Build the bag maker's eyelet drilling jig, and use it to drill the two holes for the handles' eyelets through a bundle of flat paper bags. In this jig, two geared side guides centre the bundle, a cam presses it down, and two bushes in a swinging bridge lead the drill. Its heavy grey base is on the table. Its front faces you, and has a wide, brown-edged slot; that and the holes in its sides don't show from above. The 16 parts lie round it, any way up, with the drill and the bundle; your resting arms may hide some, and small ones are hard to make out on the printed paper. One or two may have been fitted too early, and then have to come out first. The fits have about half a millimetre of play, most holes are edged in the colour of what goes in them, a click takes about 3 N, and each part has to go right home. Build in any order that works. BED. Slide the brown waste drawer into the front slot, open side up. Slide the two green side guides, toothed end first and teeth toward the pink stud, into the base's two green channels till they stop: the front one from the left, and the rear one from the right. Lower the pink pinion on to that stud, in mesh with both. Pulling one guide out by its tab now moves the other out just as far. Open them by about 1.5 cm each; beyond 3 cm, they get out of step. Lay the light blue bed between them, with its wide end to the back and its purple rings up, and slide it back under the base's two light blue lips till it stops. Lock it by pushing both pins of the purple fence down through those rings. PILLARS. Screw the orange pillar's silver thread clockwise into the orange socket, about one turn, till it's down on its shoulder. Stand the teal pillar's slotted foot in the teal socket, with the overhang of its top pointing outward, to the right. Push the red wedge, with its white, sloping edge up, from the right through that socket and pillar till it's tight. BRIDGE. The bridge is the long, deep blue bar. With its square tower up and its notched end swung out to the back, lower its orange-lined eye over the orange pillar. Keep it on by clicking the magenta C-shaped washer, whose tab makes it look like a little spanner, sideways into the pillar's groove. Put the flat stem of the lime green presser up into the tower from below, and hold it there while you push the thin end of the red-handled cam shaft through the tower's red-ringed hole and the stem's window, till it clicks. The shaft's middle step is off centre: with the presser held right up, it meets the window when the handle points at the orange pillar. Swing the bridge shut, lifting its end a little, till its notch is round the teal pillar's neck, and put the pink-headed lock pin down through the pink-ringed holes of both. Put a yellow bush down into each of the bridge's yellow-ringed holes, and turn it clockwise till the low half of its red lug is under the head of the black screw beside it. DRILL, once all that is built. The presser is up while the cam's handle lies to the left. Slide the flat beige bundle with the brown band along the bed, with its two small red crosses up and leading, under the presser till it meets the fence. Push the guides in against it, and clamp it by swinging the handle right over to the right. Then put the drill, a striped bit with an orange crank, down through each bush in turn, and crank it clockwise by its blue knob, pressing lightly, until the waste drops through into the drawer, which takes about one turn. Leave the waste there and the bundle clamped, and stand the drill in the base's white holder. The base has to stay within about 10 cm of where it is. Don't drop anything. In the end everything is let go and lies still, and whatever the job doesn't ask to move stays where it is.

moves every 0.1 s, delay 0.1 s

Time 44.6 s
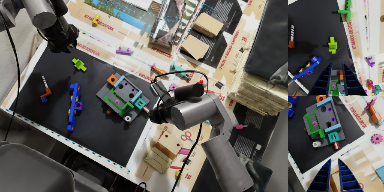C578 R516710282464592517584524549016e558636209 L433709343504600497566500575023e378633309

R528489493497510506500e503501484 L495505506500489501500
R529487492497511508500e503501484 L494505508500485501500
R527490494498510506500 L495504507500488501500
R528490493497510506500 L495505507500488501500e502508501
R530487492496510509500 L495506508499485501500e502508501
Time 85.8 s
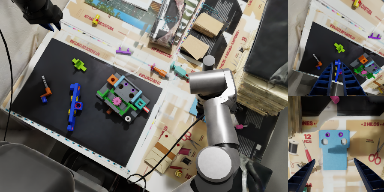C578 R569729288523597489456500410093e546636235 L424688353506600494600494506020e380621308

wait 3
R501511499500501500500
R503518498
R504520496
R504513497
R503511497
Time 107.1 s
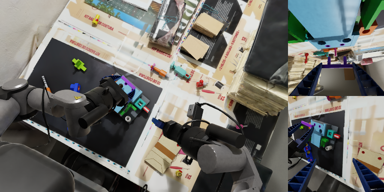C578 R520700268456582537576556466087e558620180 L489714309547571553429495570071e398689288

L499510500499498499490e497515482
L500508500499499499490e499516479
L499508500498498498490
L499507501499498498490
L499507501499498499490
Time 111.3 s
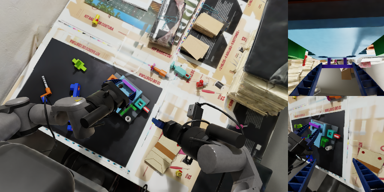C578 R520700268456582537576556466087e558620180 L490723309549569553426500567071e395698275

hold
L499504500
L499507500
L500509500
L500509501
L499507500
L499506500
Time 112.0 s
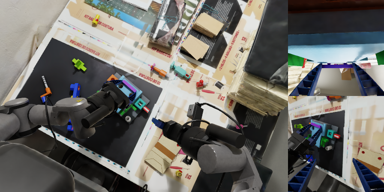C578 R520700268456582537576556466087e558620180 L490726309549569553426501567071e394699274

L500504500
L500502500
hold
L499502501
L499502501
L500502500e500502496
L500502500e501502496
L499502500
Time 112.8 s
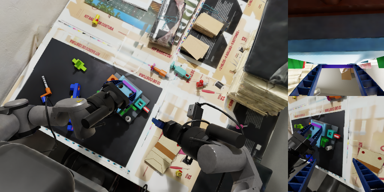C578 R520700268456582537576556466087e558620180 L490726309549569553426501567071e394699273

L499502501
L500502501
hold
L499502500
L499502500
R503505514500502496460 L500501500500500500514
R505509528500504491460 L500501500500500500507
R501508533501504491460 L500500500
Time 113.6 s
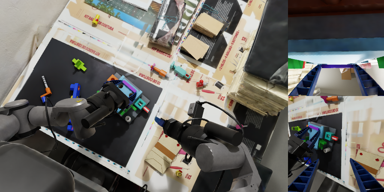C578 R522702271461584538577552464064e558622183 L490726309549569553426501567076e393699273

R500508534501503492472 L497496497
R502510534500504491484 L494492494
R502509533500504491494 L494490492
R501509533500504491500 L488486498498501502500
R502510535500504491500 L481482504496502505500
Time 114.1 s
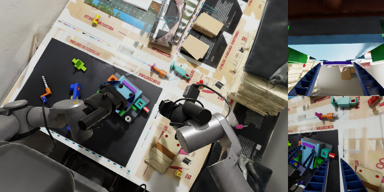C578 R525707287480589540582538457027e559630198 L487724307548570552426501567078e393699273

R501509532500503492500 L481478510496502504500
R502509532500504491500 L481481515495502505500
R503510534500505490500 L479483521493503507500
R501510533500504491500e487516536 L481483524494502507500
R502510533500504491500e484516535 L481484526494502507500
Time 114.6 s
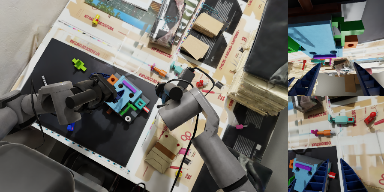C578 R528712303499591541583524450027e556636216 L477717312542581541430500571078e392694282

R502510535500505491500 L481485525493503508500e494470534
R502509532500504491500 L481485525493502507500e491467535
R503510532500504491500 L480484527494503507500
R504512534500505490500 L480485526493503508500
R503511532500505491500 L481486525493502507500
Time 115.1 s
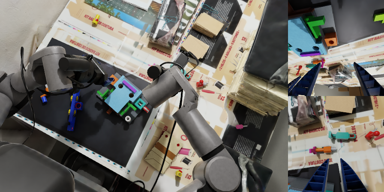C578 R531718320517590540581510443027e546643233 L467711323531591527435500576078e390681296

R504515529500504493500 L482486524493503507500e492463524
R507519528500503493500 L479486525492504507500e490457525
R506519524500502494500 L480485526494503507500
R502509514500501497500 L481486524493503507500
R501502505 L482487523492503507500
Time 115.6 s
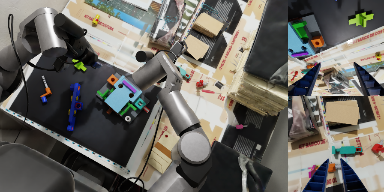C578 R534726333530587539578500438026e534647245 L457705335520597511440503580078e389665305

R499499502 L483487522493502506500e503464512
R498499501 L491491512496501503500e497470509
R498499501 L490492512497501504500
L491494511496502504500
L492493511497501503500
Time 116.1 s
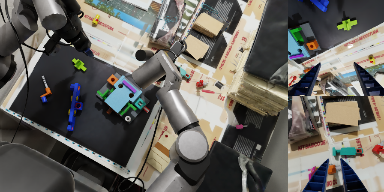C578 R534726333531587539578500438026e533648246 L450701343511599500443506582078e391653309

L495495507497501502500e502480504
L496496506497501502500e500479503
L493495508
L495496506499501502500
L495496506498502502500
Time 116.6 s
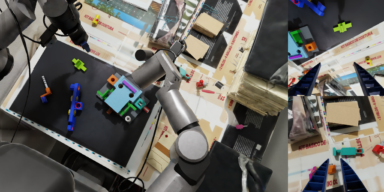C578 R534726333531587539578500438026e532647246 L447699346508600495444508582078e393645311

L497496505e504484501
L499497503e500483501
L497498504
L498499502
hold
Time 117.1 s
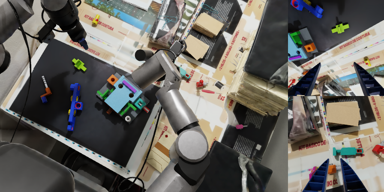C578 R534726333531587539578500438026e532648246 L446698348506600493445509583078e393641311

hold
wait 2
R504509504
R506516508
R508519506
R506513502
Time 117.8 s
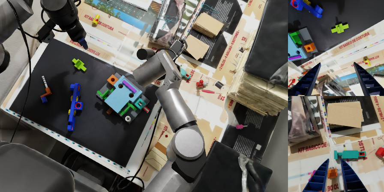C578 R535729336530587540579501438026e530649248 L446698348506600494445509583078e393641311

R505511501
R504511502
R504511501
R503509501
R503509501
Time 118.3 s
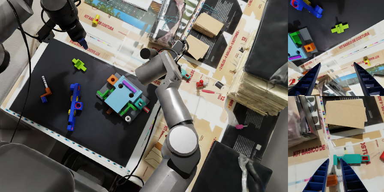C578 R536733338531587539579500438026e527652249 L446698348506600494445509583078e393641311

R502508500
R503508499
R503507500
R502506499499501500474
R501504499499501500474
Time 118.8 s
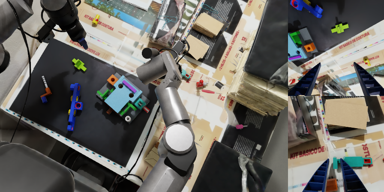C578 R537736339531587539578500438020e525653250 L446698348506600494445509583078e393641311

R500502499500500500487
R501502498500500500492
R501502498500500500492
R503502498499501500492
R502502498
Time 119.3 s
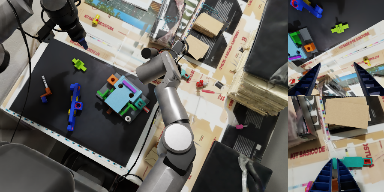C578 R537736339531587539578500438010e525653250 L446698348506600494445509583078e393641311

R501502498
R501502498
R501502498
R501502498
R500502497
R500502497
R501502498
R501502498
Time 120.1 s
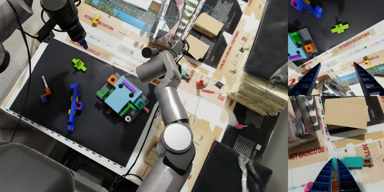C578 R537736339531587539578500438010e525653250 L446698348506600494445509583078e393641311

R501502498
R501502498
R500502498
R500501498
R501492498
R501483498
R492467497504498505492
R481454497508496510492
R476456492509494513492
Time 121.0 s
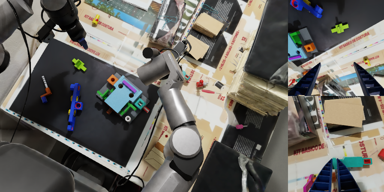C578 R535729336527588540578504438010e531650246 L446698348506600494445509583078e393641311

R472463488509494515492
R470467486509494516492
R470467486510494516492
R470468486510494517492
R471468485509494517492
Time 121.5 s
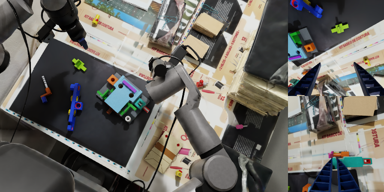C578 R521714328498585553579534449010e547645231 L446698348506600494445509583078e393641311

R472467486509494516492
R472467486509494516492e513505471
R472468485508493516492e511507472
R472468485508494517492
R473468486508494517492
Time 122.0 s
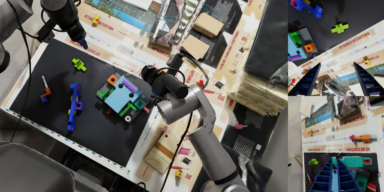C578 R506700320468572561569562463010e555647216 L446698348506600494445509583078e393641311

R473468485508494517492
R473468485507494516492
R473469485507494516492
R473468485507493517492
R473469484506493517492
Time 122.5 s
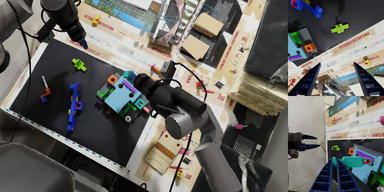C578 R491686311441551563550584478010e557650206 L446698348506600494445509583078e393641311

R484479493504497510492
R495490500503500503492
R500494503
R500494502
R500494502
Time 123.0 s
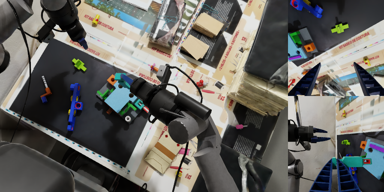C578 R486681307433542562540590482010e556654202 L446698348506600494445509583078e393641311

R500494502
R500496502
R500497501
R500498501
hold
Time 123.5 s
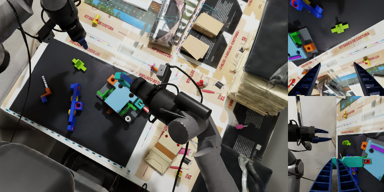C578 R486680308433541562540590483010e556654202 L446698348506600494445509583078e393641311

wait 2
L505502496499502499500e503502500
L518507485498508494500e501511499
L535513470496516488500e498523498
L546514457495522481500e495534496
L550507448496525475500e491543492
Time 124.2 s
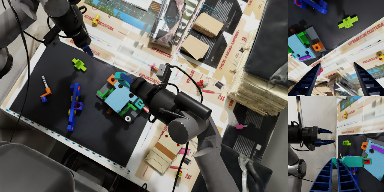C578 R486680308433541562540590484010e557654202 L455701340517598489461517590078e392647310

L548497444497524470500e487548487
L542485446499521467500e484550483
L531475453502517466500e482549478
L519467463505512467500e480546475
L507465474506507471500e480540473
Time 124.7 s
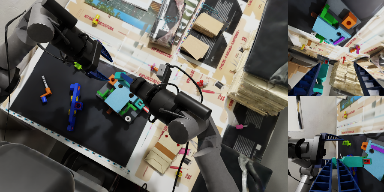C578 R486680308433541562540590484010e557654202 L476694315559577475510523597078e386669303

L499468483507503476500e483532475
L495476490506501482500e486525478
L495486495504500489500e491515486
L498494499501499495500e496507493
hold
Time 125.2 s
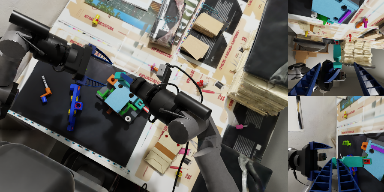C578 R486680308433541562540590484010e557654202 L475682308580557479521508598078e379682293

hold
hold
hold
L504503498500500500460
L507505498500500500460
L508506497500500500471
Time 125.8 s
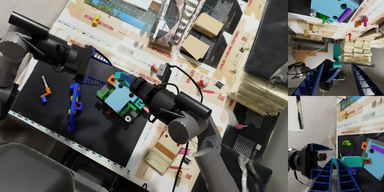C578 R486680308433541562540590484010e556654202 L476682308580556479520508598056e379683293

L507505498500500500491
L506505498
L506505498
L506505498
L504504498
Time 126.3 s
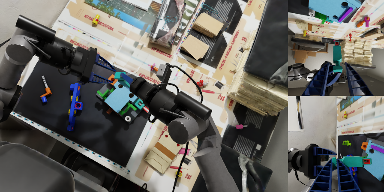C578 R486680308433541562540590484010e556654202 L479684307580556479520508598037e381684292

L502502499
hold
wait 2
L508506499499501500500
L514509498
L513508497
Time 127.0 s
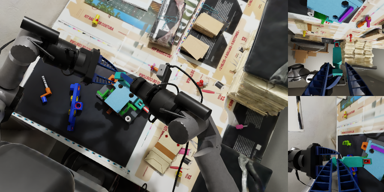C578 R486680308433541562540590484010e556654202 L482686307580556478521508597037e382684292

L510506497
L509506498
L508505498
L506504498
L506504498
